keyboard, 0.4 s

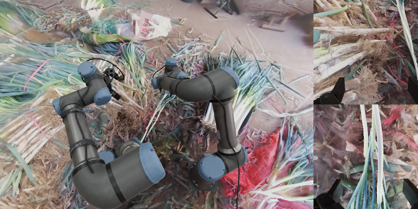R 59 1064 803, -10 98 -17, -86 0 50, 88. L -274 793 598, 12 96 27, 79 7 -61, 88. Camera 1244, -1 83 55, 100 1 0

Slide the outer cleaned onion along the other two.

L> d51 f127 s43 k8 e31 j4
